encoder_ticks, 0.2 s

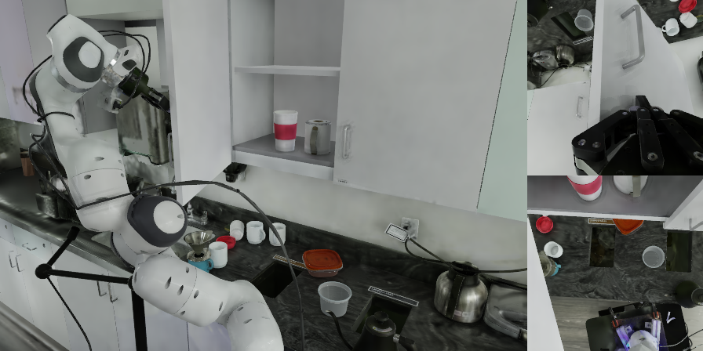R joints -54 -51 46 -53 13 61 40, 237 308 716, 61 -45 -66, 60 80 1, 0. Camera -708 -267 887, 90 30 -31, 31 -95 0
1433,1465,2568,1446,2192,2743,2505,0

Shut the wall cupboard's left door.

1493,1417,2518,1317,2174,2804,2472,0
